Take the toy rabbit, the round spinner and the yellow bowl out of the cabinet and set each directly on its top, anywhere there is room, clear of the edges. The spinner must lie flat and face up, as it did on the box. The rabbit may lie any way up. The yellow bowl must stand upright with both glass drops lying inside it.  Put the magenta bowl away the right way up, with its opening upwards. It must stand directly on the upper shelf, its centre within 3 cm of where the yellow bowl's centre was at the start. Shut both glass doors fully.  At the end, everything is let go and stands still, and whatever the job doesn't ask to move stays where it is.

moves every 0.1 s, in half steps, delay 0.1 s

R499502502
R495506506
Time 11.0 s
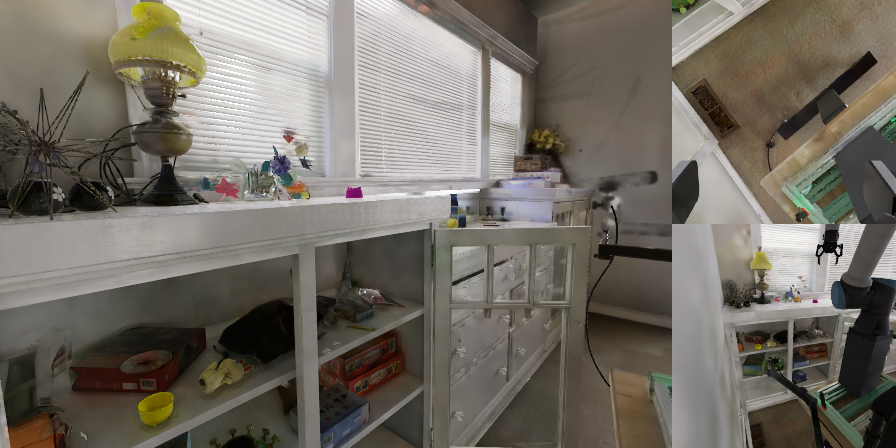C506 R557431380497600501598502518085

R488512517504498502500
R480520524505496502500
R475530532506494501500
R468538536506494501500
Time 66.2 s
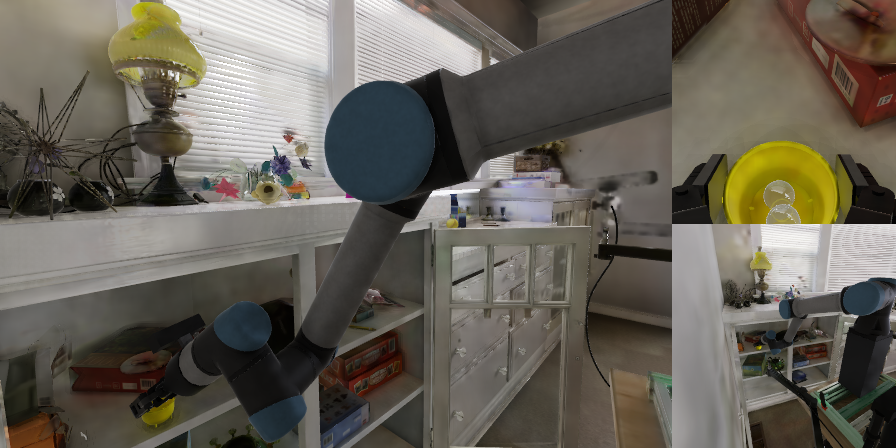C506 R416594389430563533542500591056

R568414441500504500490
R546446455
R517472481
R496492500
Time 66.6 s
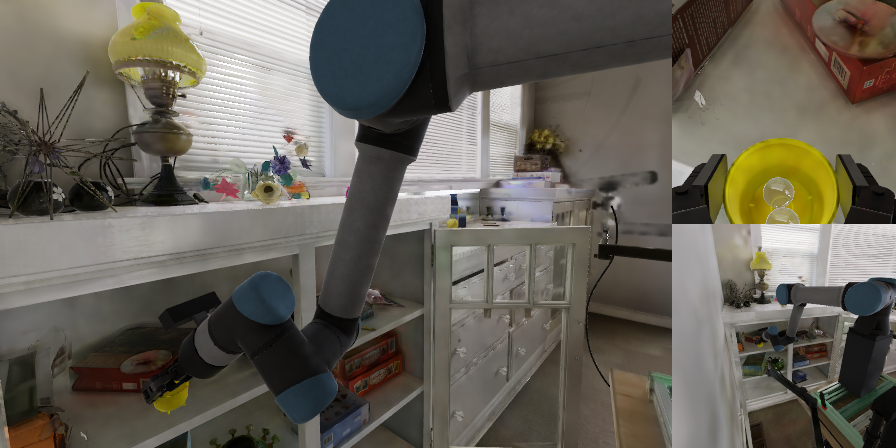C506 R425584382431564534544500590056

R497496501
R497496501
R497496501
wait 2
R530472476502502501490
R560446454502504501490
R582420438500506500490
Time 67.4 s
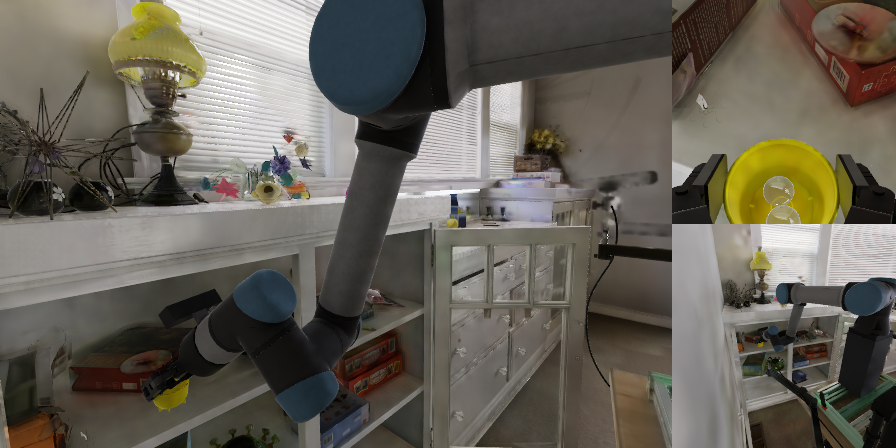C506 R430580378431563535545500589056

R578414443
R571404453500506500490
R565396463502506501490
R555386481500506500490
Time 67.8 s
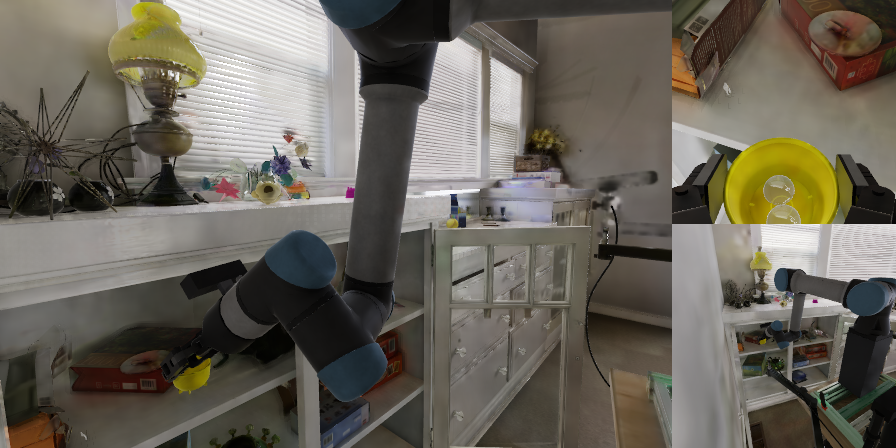C506 R443563369432563538548500588056

R548380491499506502490
R534374507
R526372516502506501490
R522372523500506500490
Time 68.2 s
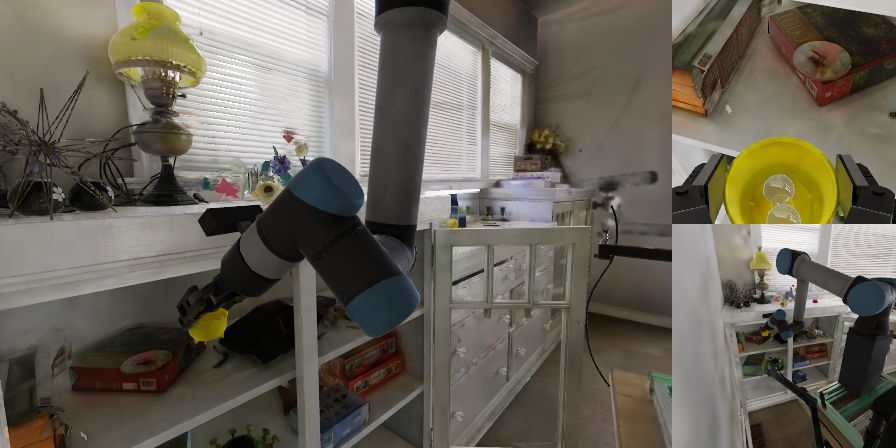C506 R451542369433563539551500586056

R522374523
R524374524500506500490
R522374523
R519374526500506500490
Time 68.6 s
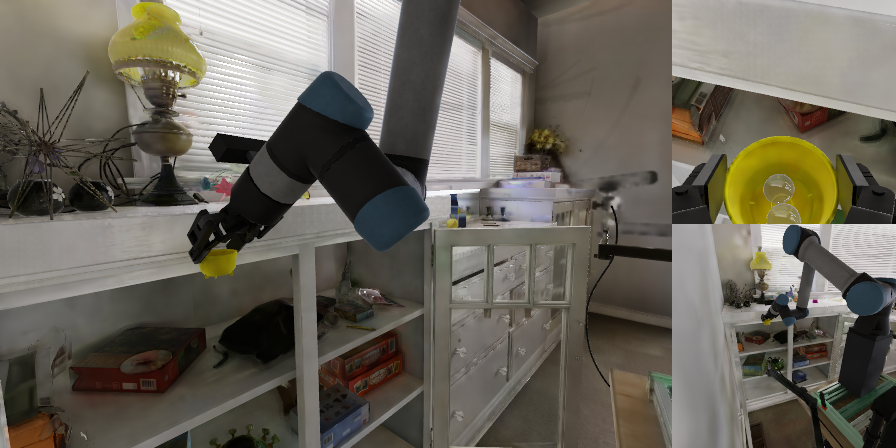C506 R454519373434563542554500584056

R515376531
R500382544500506500490
R486388555
R464400570
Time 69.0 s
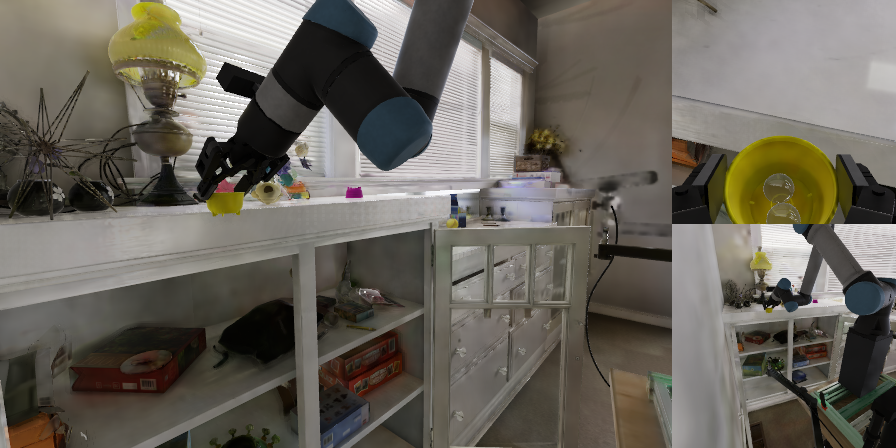C506 R455497379436563544556500583056

R452410577500502500490
R457444562
R470472542
R480492526
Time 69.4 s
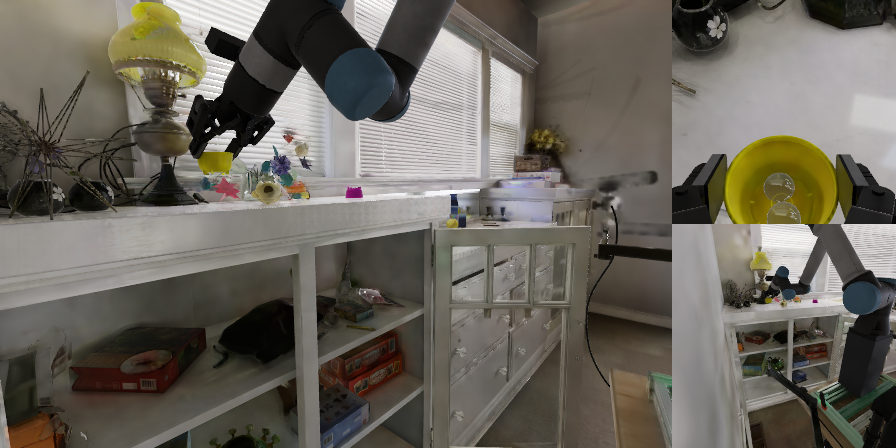C506 R448485390436563544557500582056

R479494528
R479496528
R481500527
R481500527
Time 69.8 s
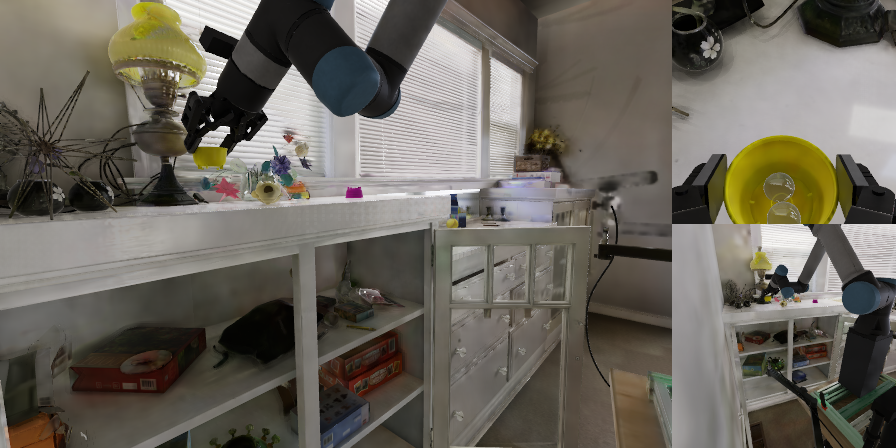C506 R444483395436562544557500582056

R486504522499502497490
R485512519
R486524518
R482530520
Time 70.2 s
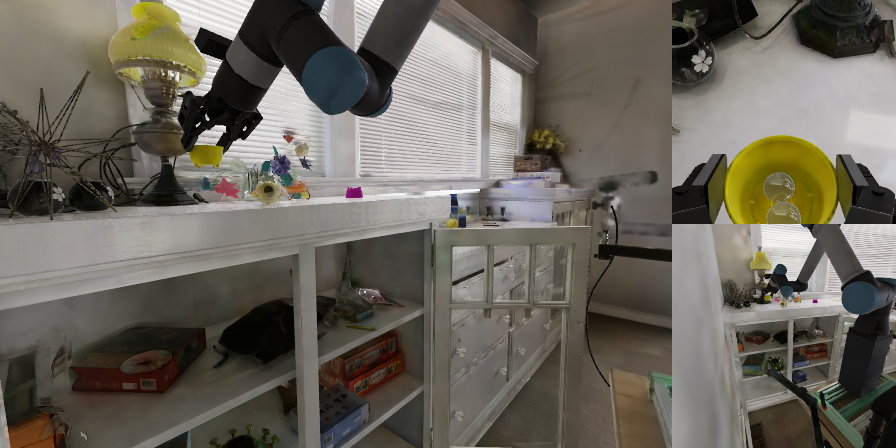C506 R441483398436563545558500582056

R484532521
R484530521
R484530521
R482530520
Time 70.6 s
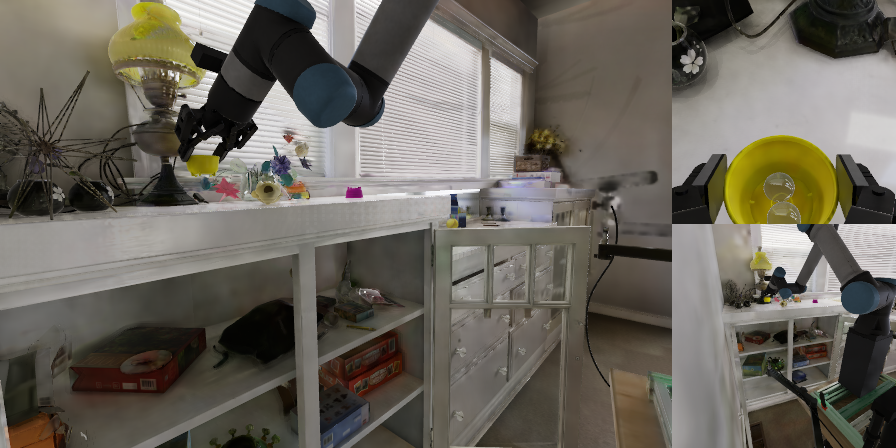C506 R438487401436563545558500582056

R485530519
R485530519
R487530520
R485532519
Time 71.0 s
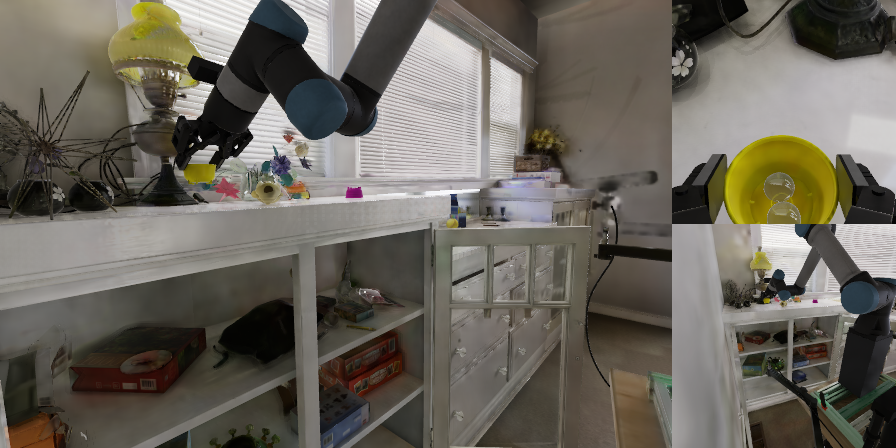C506 R435490405436563545558500582056

R485534519
R485534519
R487532520
R491530516
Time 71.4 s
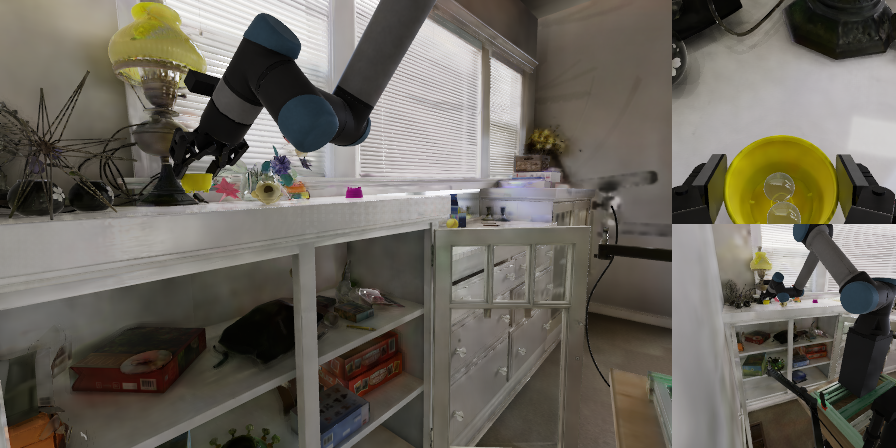C506 R432494408436563545558500582056

R492528512
R494530508
R495530506
R498532505
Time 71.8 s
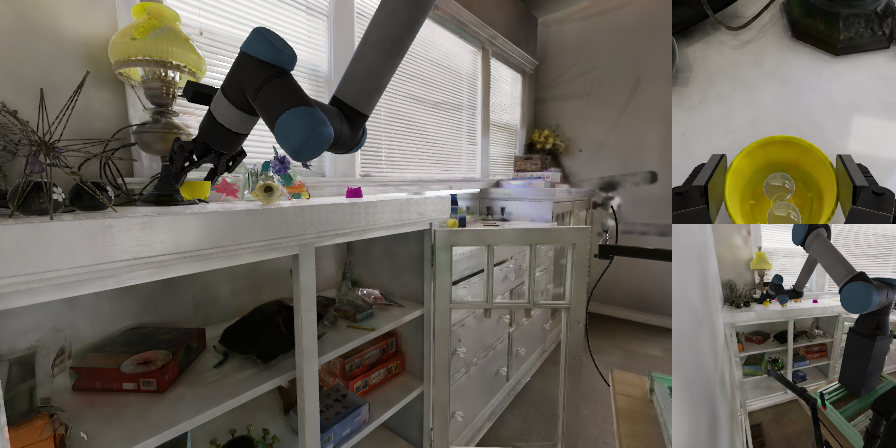C506 R431498409436563545558500582056

R500530504
R500524504500500500525
R501516503500500500525
R501510503500500500525
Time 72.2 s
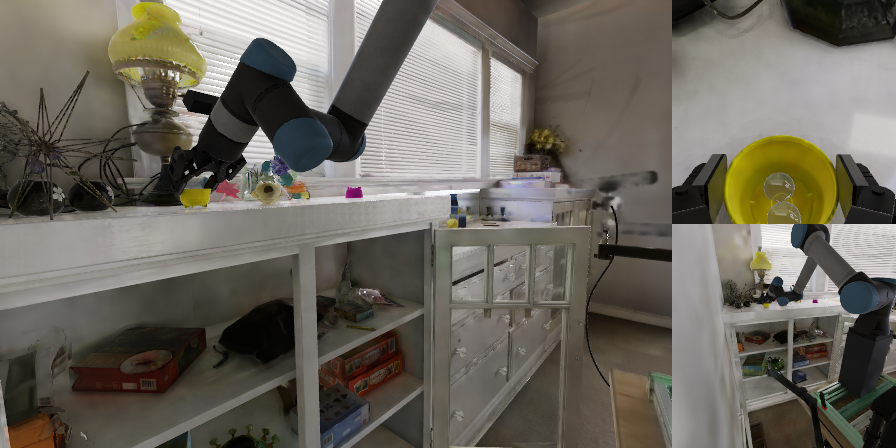C506 R430500410436562545558500582062

R502510501499500497519
R502510501499500497507
R502510501
R501504503
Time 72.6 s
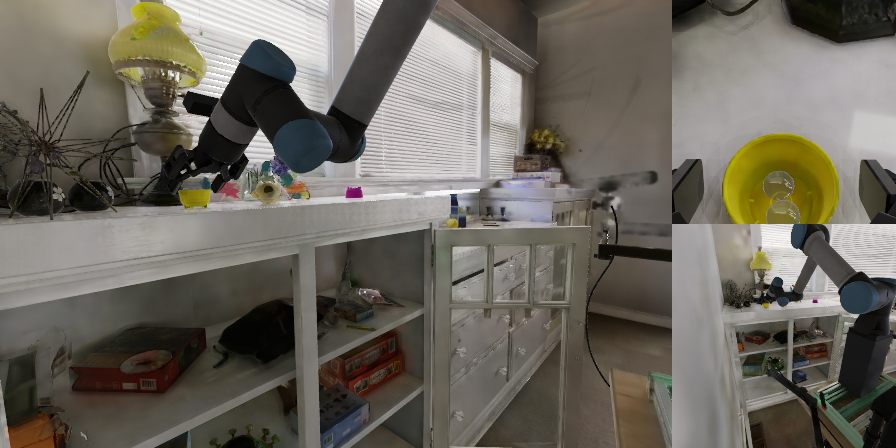C506 R430501410437563545558500582081

hold
hold
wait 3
R518464480
R535428461
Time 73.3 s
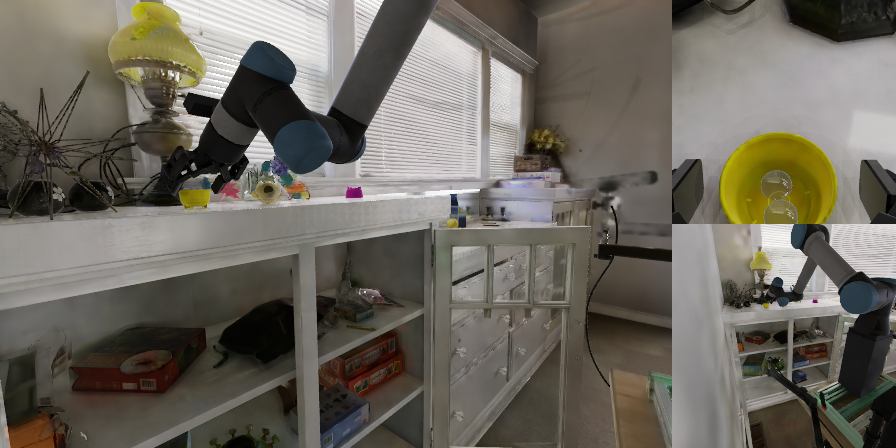C506 R431501410437563545558500582081

R556404438
R562410431
R569418424501500503462
R569418424501500503462
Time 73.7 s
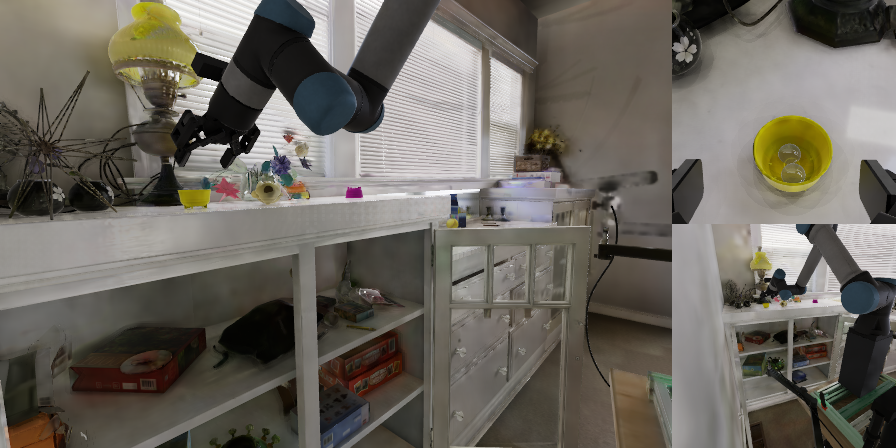C506 R442486398437564545558500582079

R545444448501500503463
R518468475500500500478
R499492497500500500493
R499494497
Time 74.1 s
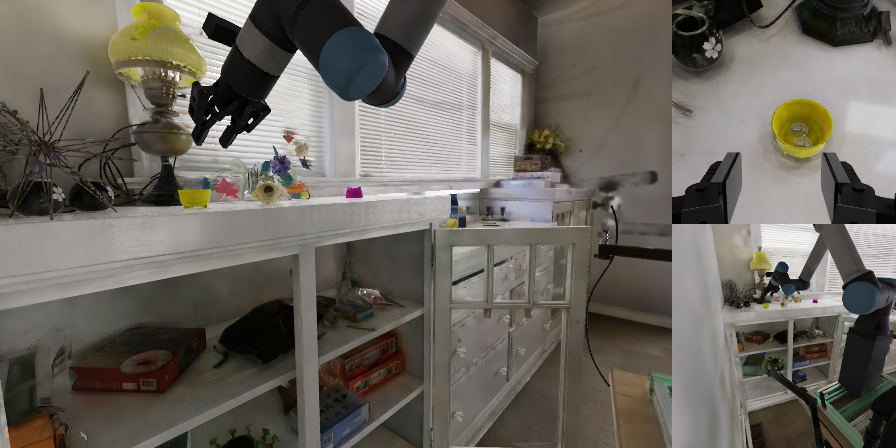C506 R447480392437564544558500582042

R501492498
R501494498
R501494498
hold
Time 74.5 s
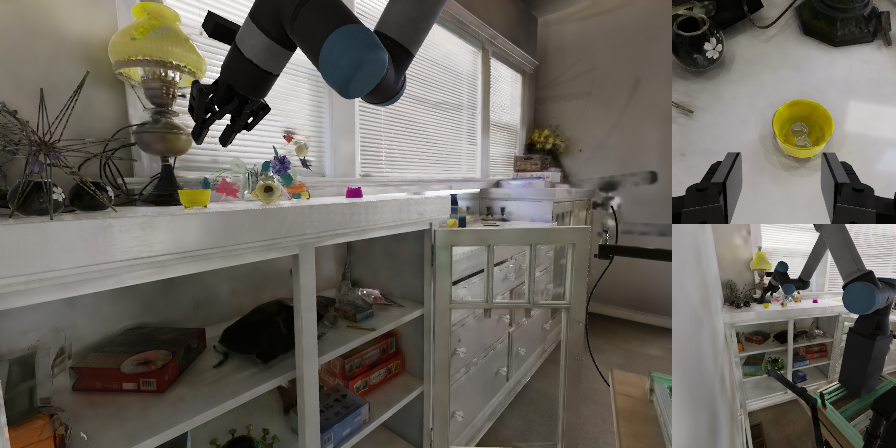C506 R447479392437563545558500582042

hold
hold
hold
R494526473506494496500
R486592399524478485500
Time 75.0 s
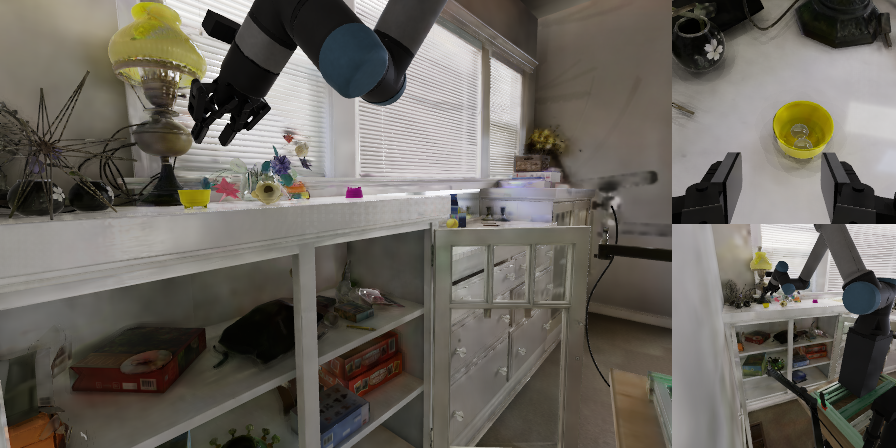C506 R447479391437563545557499582042

R490676303546458470500
R498644339537466475500
R527666308546460470500
R562674293553456469500
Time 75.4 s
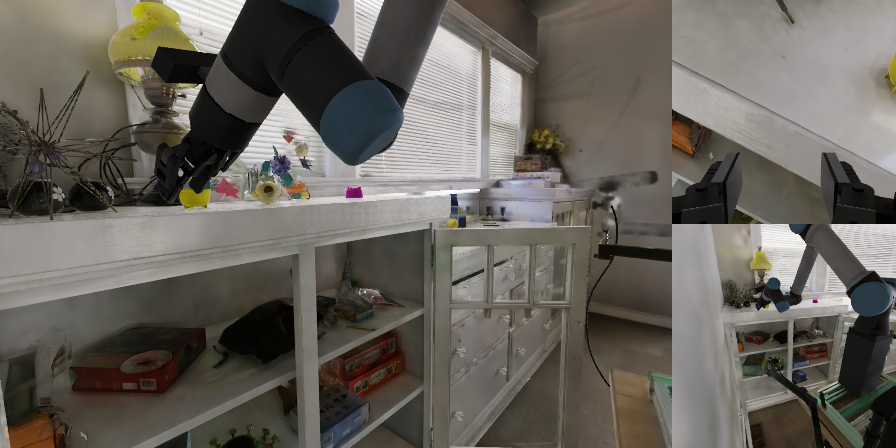C506 R446502364436561546538473588042

R559658314547460473500
R571620356539468480500
R556578409525480487500
R549568421523482488500
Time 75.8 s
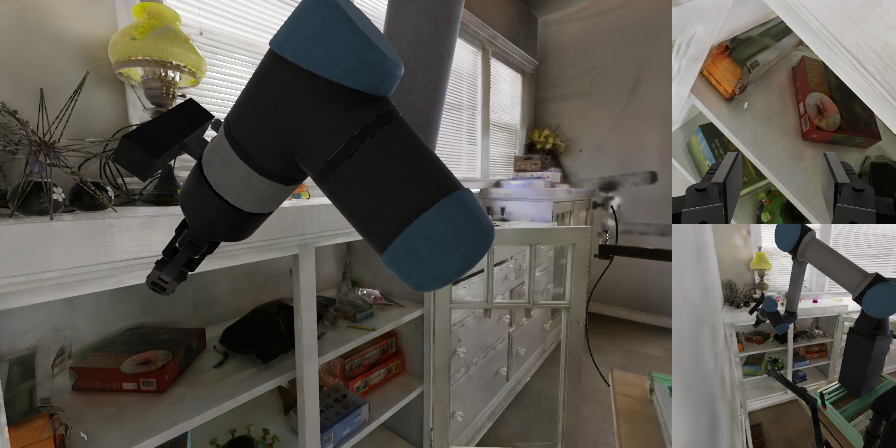C506 R458528331434557548510443582042

R516522483506496496500
R503508499
R504508502
R502508501
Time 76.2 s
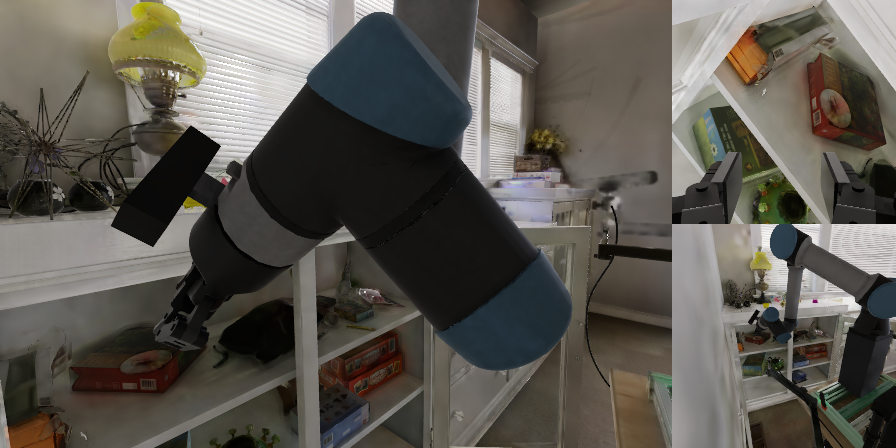C506 R460530329433557549508441580042

R504508502
R502506501
hold
hold
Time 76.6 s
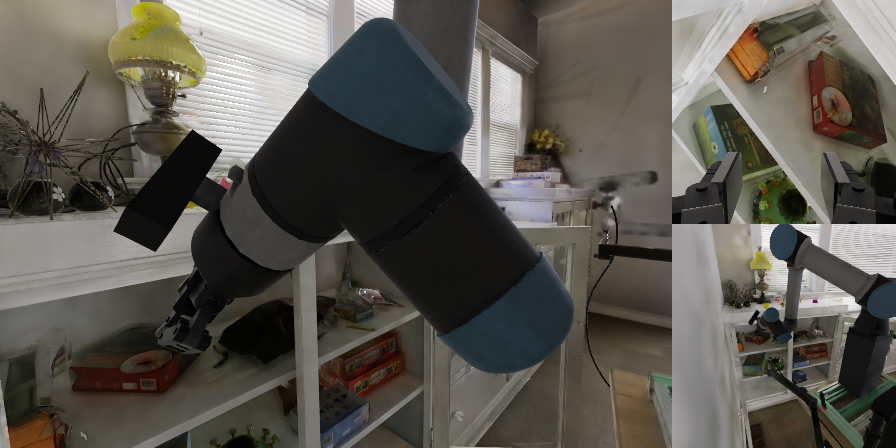C506 R460531329434557549508441580042

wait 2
R492504503501498498500
R475516511503496497500
R449532525507492494500
R423552544510490492500
R402566561516486489500
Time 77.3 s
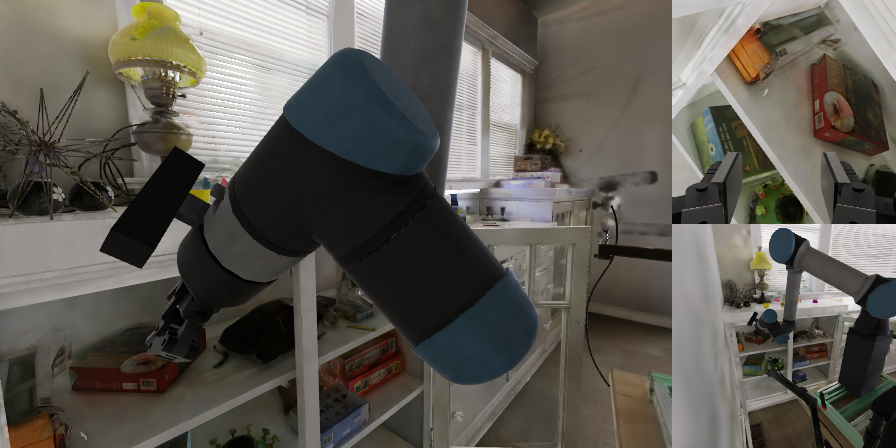C506 R453536333434557548503438578042

R389578577519484487500
R382588592522480486500
R380594606523478484500
R385598619524476485500
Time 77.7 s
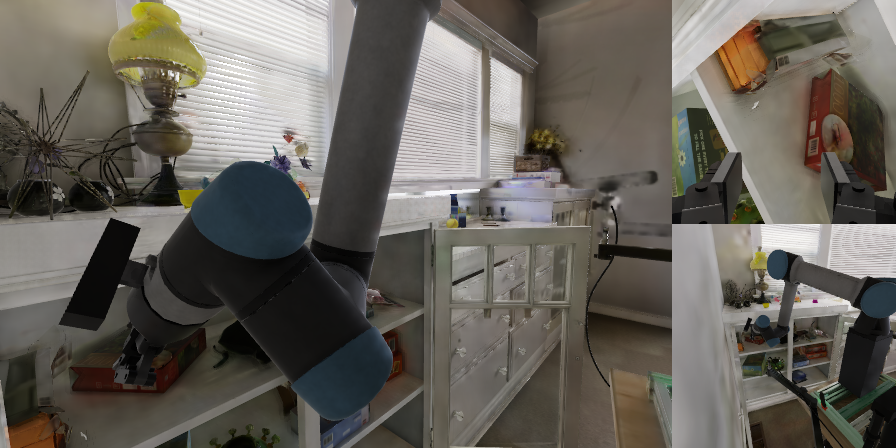C506 R432551348433557547489429570042

R394596630527476484500
R406594636527476484500
R421590638529478484500
R435584635528478486500
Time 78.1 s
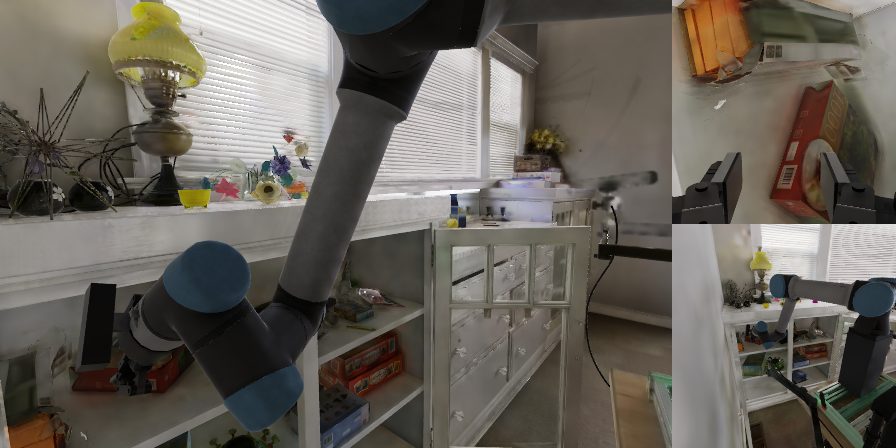C506 R414567372431556547472420554042

R451576629528480486500
R467566617524480486500
R478554602520484489500
R488544585517486492500
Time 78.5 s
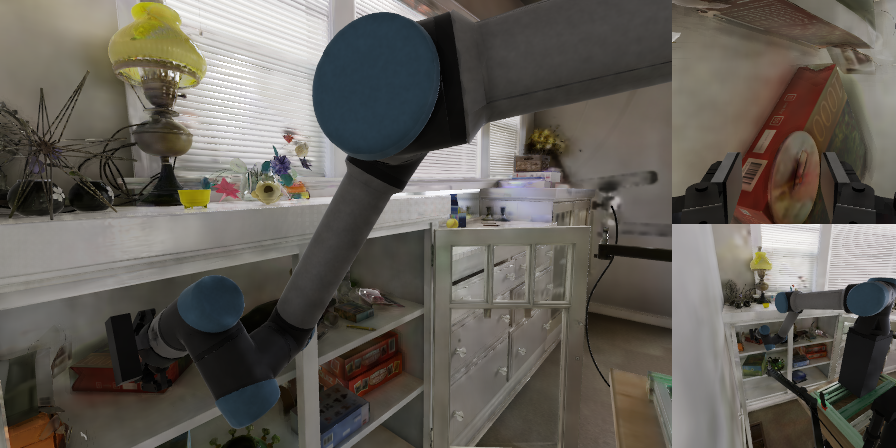C506 R407579394430554547460416537042

R494532563514490493500
R498520539509494495500
R499508517
R500504504
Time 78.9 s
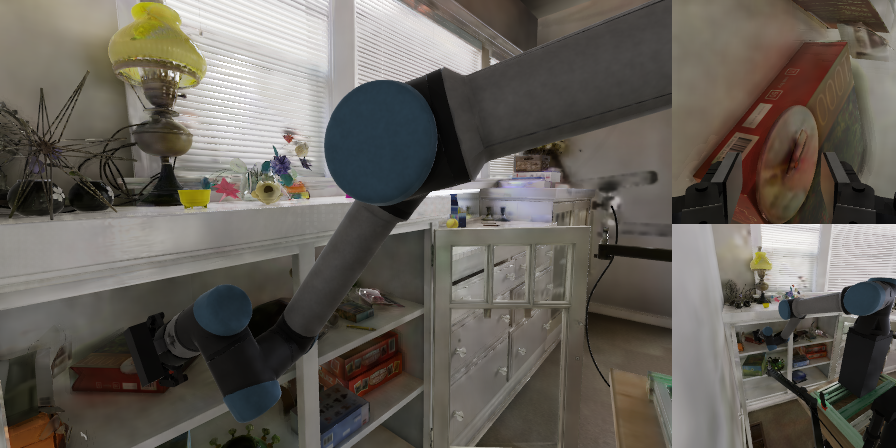C506 R406583402429552547456415529042

hold
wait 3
R493508506499500497500
R484514511
R478520514496500494500
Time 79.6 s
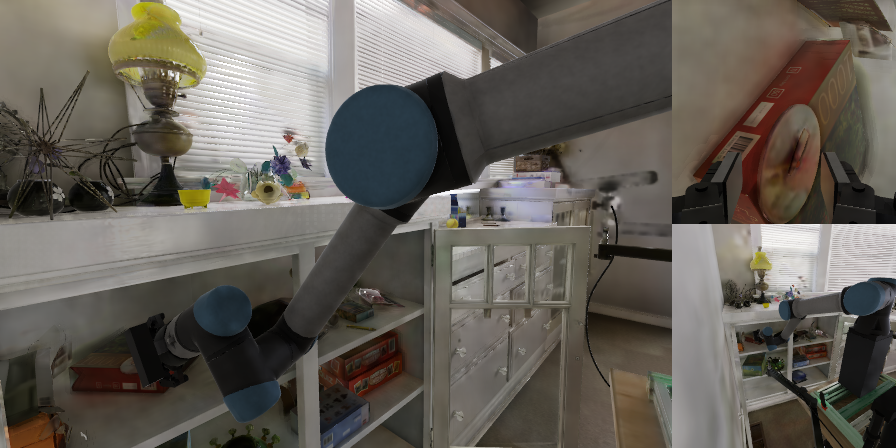C506 R405585403430554547455416530042

R478522514496500494500
R480522515494500493500
R481520513
R484518511497500497500
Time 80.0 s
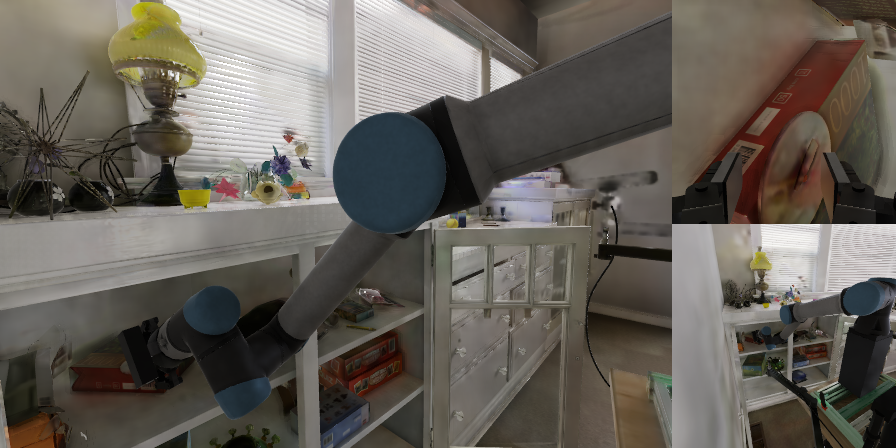C506 R401588405432557545453418532042

R487516510498500495500
R487514510496500494500
R487512510496500494500
R493508506499500497460
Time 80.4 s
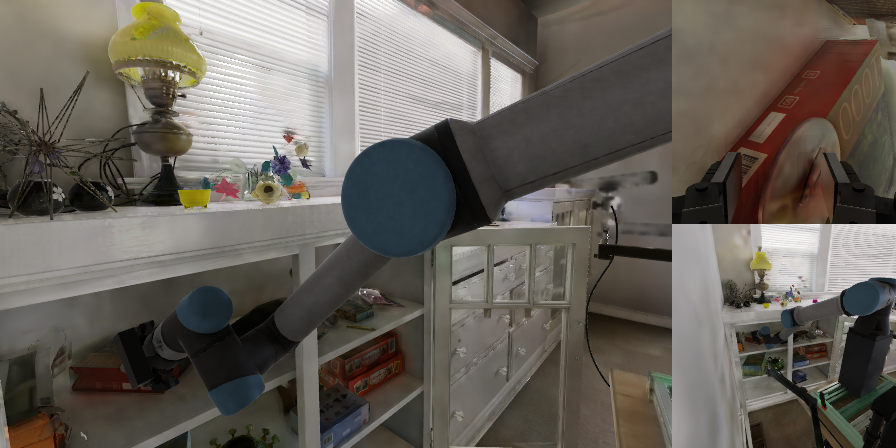C506 R398591407433560544450420533042

R498504504500500500460
R502502501500500500460
R500500500500500500475
R500500500500500500487
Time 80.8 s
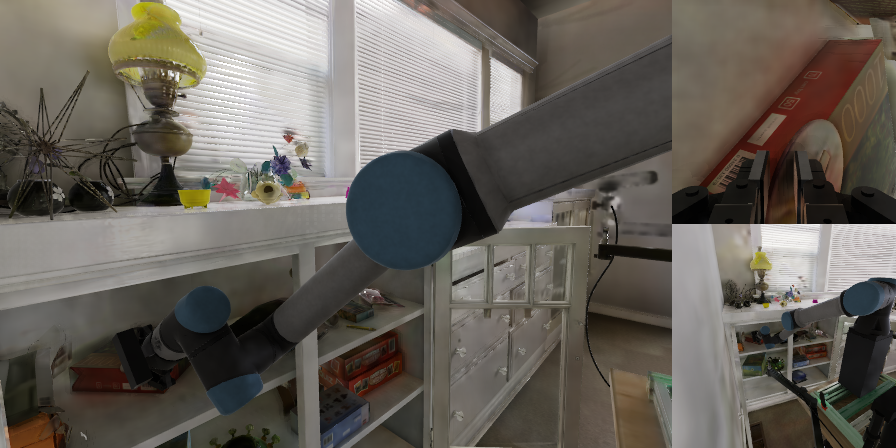C506 R398591407433560544450420533013

R500500500500500500487
R500502500498500499487
R501504498
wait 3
R512492492503500503490
R523482484504500506490
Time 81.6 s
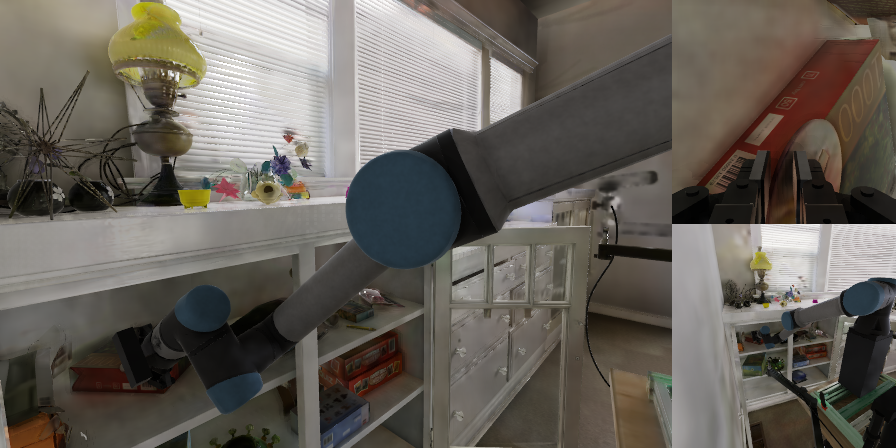C506 R398591407433560544450420533013

R532472477507500510490
R533468475505500509489
R539458471507500510490
R543450467506500507492
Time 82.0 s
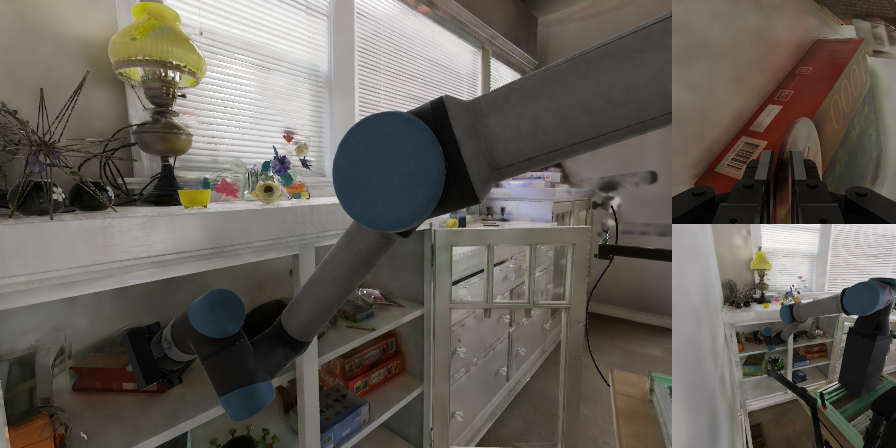C506 R405586403430554546455416530007

R547444464504500506493
R547446464503500503495
R547444464
R544442465
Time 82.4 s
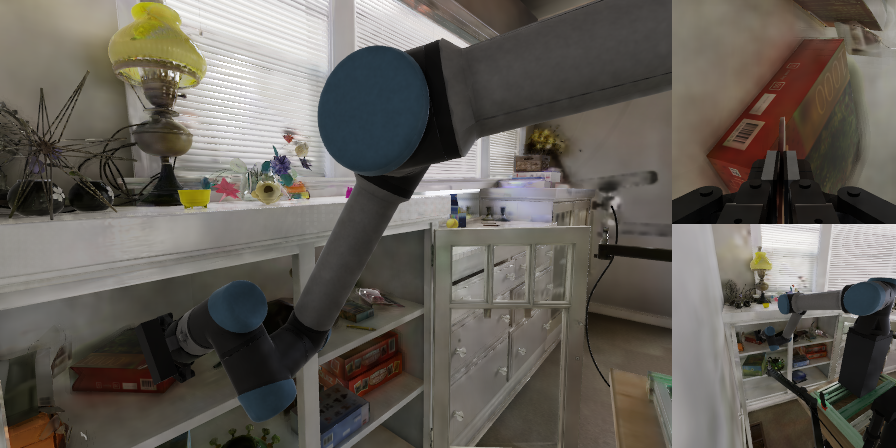C506 R415578397429551547457414528003

R526456477
R507474490
R494486499
R496488500
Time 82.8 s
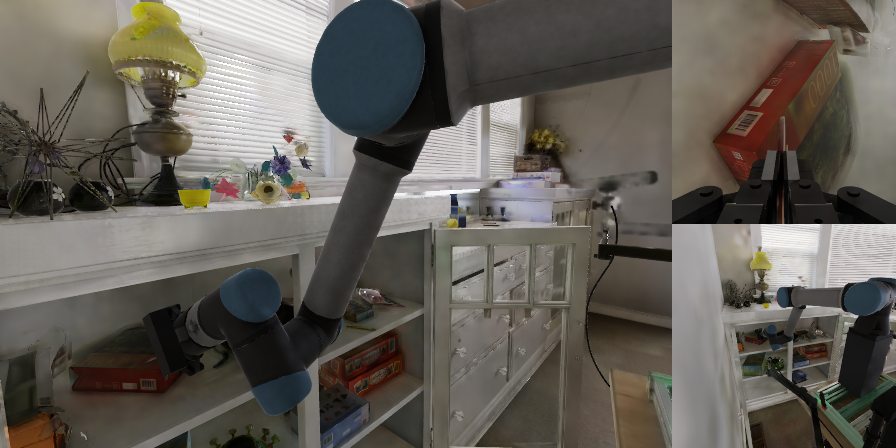C506 R418574394429551547457414528003

R496490500
R496488500
R496490500
R497494501
hold
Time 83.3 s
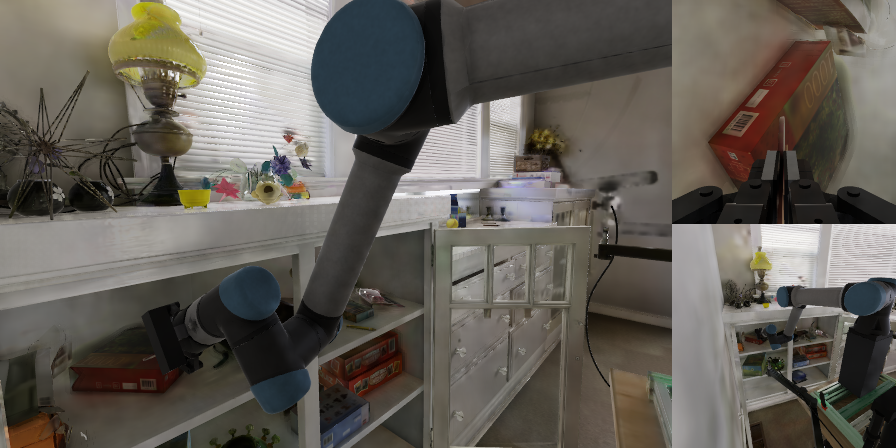C506 R418573394428551548457414528003

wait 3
R502496495
R512488479498504499497
R526476457495506498497
R540460435494510495497
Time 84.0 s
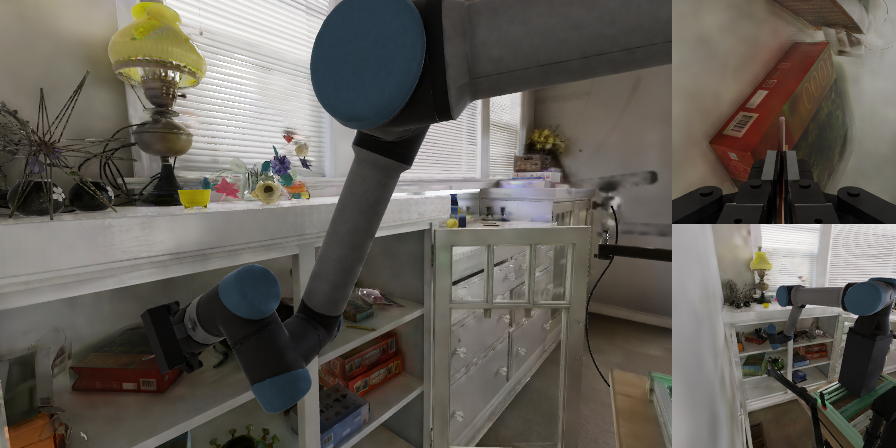C506 R420572391430552548457415530003

R559446417494510495497
R576432405494512495497
R597422397494514495497
R611414394494516495497
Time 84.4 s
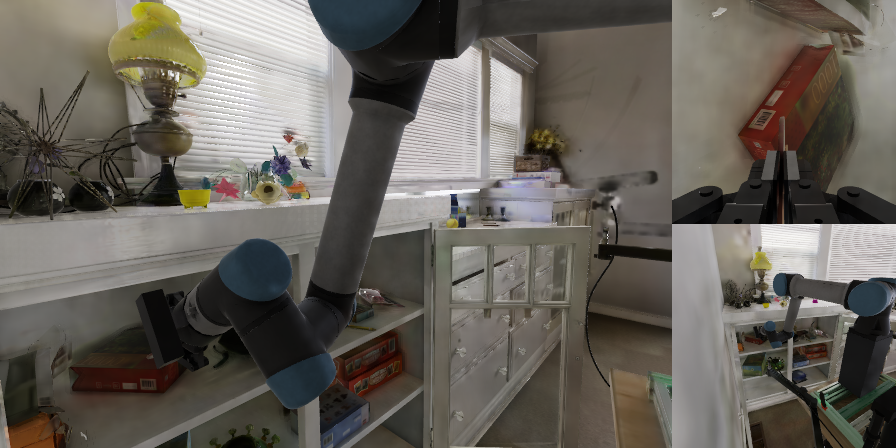C506 R433561375435557551457418537003

R625408396496516494497
R633406404498514495497
R634408416500512496497
R629416428499512497497
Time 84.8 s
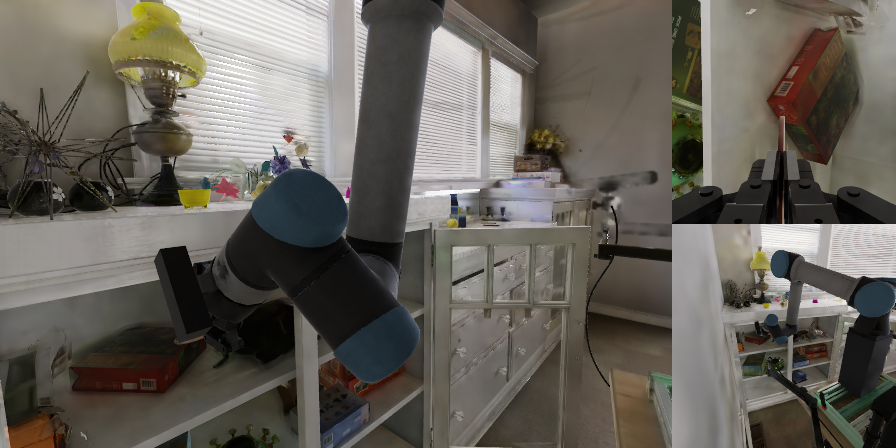C506 R456545357442560555457420542003

R613428443501510498497
R591442458501508498497
R557464475
R526484490
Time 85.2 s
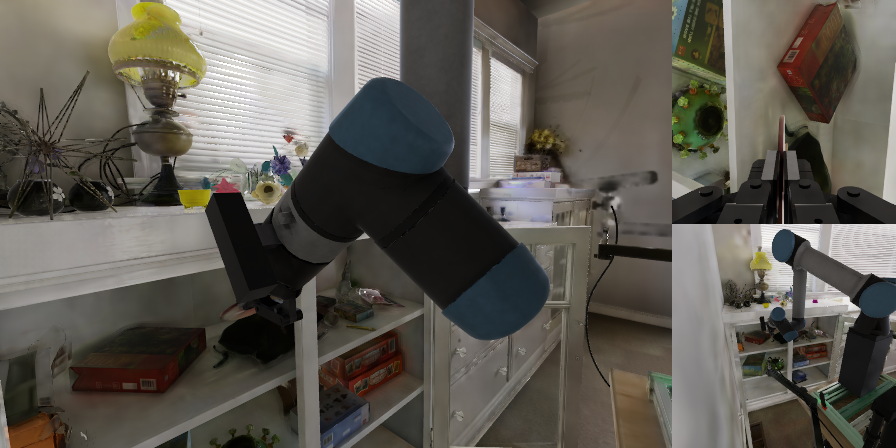C506 R474534349446560559459420544003

R506496496
hold
hold
hold
